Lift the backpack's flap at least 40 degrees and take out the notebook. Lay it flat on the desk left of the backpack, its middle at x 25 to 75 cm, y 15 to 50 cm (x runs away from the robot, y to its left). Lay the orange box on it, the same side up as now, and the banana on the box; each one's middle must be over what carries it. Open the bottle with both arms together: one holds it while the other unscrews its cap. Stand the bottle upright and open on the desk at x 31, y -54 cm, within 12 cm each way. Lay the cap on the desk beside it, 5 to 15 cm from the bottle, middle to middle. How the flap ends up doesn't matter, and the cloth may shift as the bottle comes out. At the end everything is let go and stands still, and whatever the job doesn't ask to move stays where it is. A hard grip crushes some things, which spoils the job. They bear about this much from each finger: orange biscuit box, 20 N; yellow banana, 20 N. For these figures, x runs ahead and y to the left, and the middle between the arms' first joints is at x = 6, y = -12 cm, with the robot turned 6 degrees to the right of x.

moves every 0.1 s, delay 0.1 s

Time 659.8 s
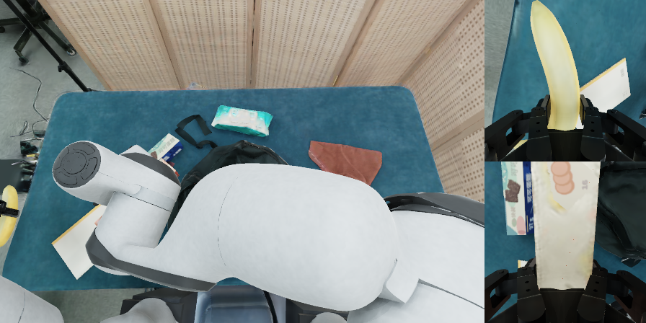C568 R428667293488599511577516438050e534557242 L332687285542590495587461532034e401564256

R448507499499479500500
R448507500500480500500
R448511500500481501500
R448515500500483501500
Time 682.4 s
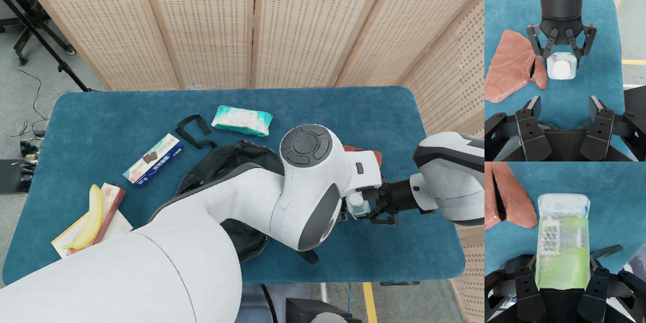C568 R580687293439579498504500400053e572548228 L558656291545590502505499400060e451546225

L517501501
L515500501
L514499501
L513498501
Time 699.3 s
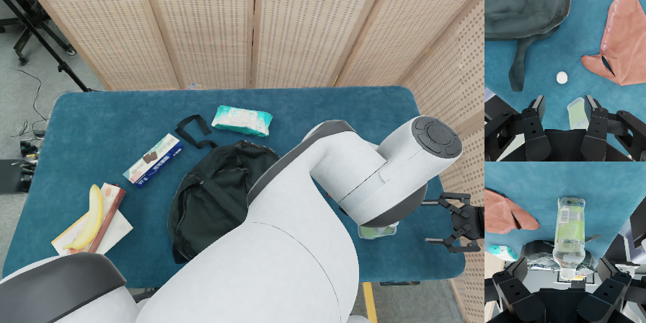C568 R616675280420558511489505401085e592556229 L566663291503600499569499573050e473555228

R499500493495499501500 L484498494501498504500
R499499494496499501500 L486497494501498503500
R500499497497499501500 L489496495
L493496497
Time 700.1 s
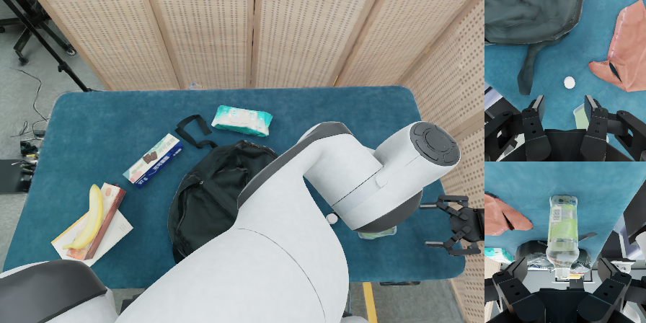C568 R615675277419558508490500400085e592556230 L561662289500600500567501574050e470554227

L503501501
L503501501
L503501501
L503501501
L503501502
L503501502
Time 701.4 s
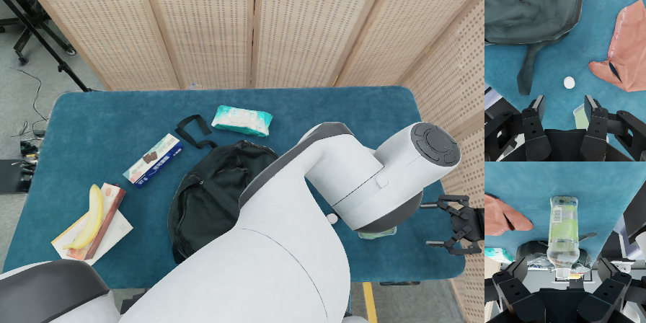C568 R616675278419558508490500400085e592556230 L561663289499600500567501574050e470554227

hold
hold
hold
hold
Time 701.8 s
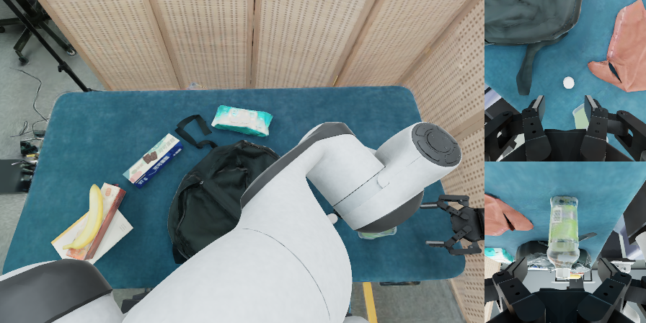C568 R616675278419558508490500400085e592556230 L562663289499600500567500574050e471554227

hold
hold
hold
hold
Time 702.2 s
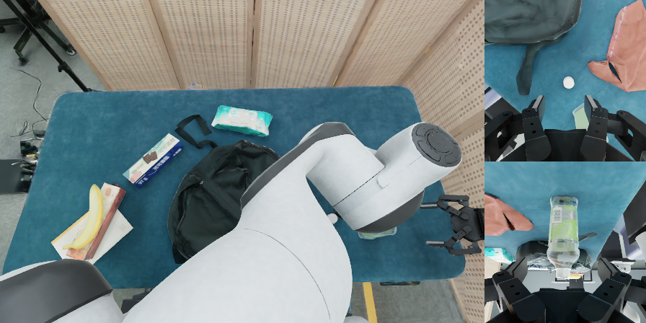C568 R616675278419558508490500400085e592556230 L562663289499600500567500574050e471554227

hold
hold
hold
hold
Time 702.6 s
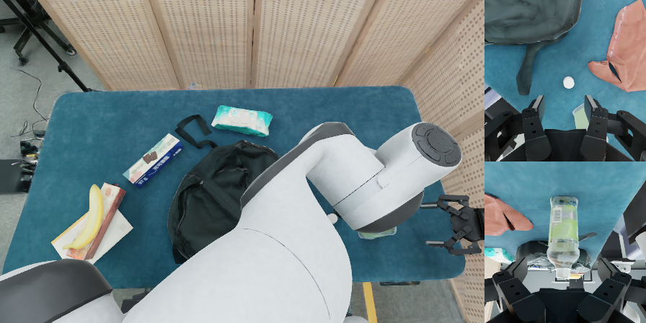C568 R616675278419558508490500400085e592556230 L562663289499600500567500574050e471554227

hold
hold
hold
hold
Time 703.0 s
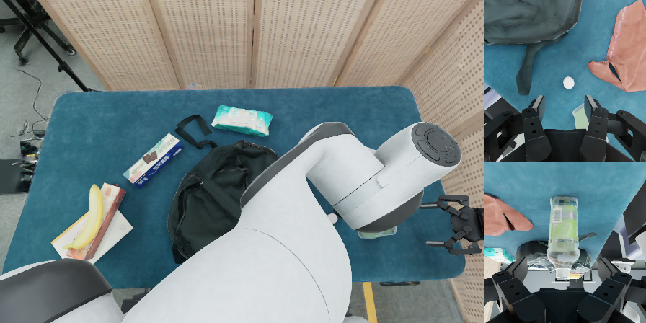C568 R616675278419558508490500400085e592556230 L562663289499600500567501574050e471554227

done
